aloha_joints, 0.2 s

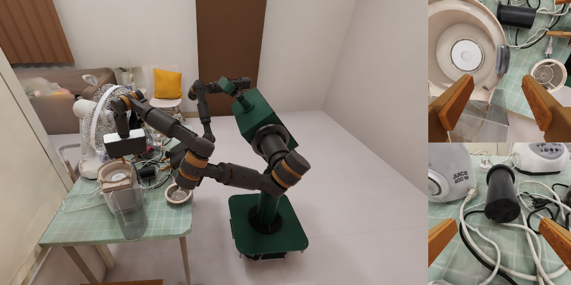R joints 41 114 134 82 33 -72 -48, 656 64 86, 86 13 -49, 15 -99 0, 72. L joints -71 78 15 -51 -124 89 32, 746 237 263, 13 -23 -96, -94 -34 -5, 41. Base. Head 8 52. Camera 456 931 808, -7 -82 -56, -100 8 0
[-1.239, 1.362, 0.269, -0.887, -2.172, 1.546, 0.555, 0.57, 0.718, 1.995, 2.342, 1.430, 0.576, -1.249, -0.831, 1.00, 0.000, 0.000, 0.000, 0.139, 0.908]

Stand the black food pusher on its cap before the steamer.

[-1.273, 1.260, 0.289, -1.027, -2.141, 1.499, 0.354, 0.56, 0.718, 1.994, 2.342, 1.430, 0.576, -1.249, -0.830, 0.99, 0.000, 0.000, 0.001, 0.139, 0.907]
